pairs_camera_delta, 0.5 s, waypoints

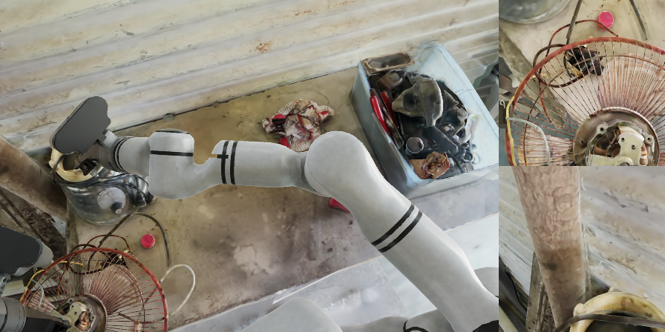R -325 -27 736, -68 -5 73, 47 -80 38, 13. L -310 257 604, 1 42 91, 94 29 -14, 8. Camera 864, 0 -43 -90

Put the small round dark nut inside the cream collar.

R: position x=-15 y=+3 z=+17 rotation rx=-0.3 ry=-0.1 rz=+0.1 grip=-13 | L: position x=+0 y=+0 z=+0 rotation rx=-0.1 ry=+0.0 rz=+0.0 grip=-8
